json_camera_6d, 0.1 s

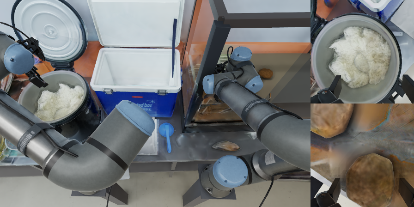R 368 -40 1026, 4 53 85, 77 -55 31, 84. L -485 -108 792, 1 30 95, 63 74 -24, 87. Camera 1159, -1 -54 -84
{"right": {"position": [0.368, -0.040, 1.026], "rotation": [-0.636, -0.641, 0.428, 0.770, -0.555, 0.314], "gripper": 0.084}, "left": {"position": [-0.485, -0.108, 0.792], "rotation": [0.778, -0.603, 0.179, 0.629, 0.739, -0.244], "gripper": 0.087}}

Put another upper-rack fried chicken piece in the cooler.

{"right": {"position": [0.369, -0.039, 1.026], "rotation": [-0.635, -0.641, 0.430, 0.771, -0.554, 0.314], "gripper": 0.061}, "left": {"position": [-0.485, -0.108, 0.792], "rotation": [0.778, -0.603, 0.178, 0.628, 0.739, -0.245], "gripper": 0.087}}
